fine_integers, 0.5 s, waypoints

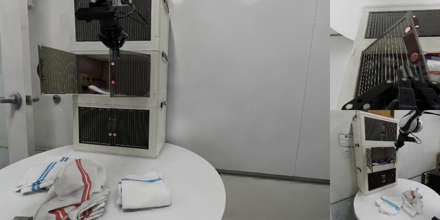R 690 -45 485, 51 -2 -86, 5 100 1, 2. Camera 47 -354 347, 98 16 -12, 16 -99 3
69042,-4537,48471,649,26047,-40,195

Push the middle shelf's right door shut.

75286,-1002,48529,151,25557,-41,164
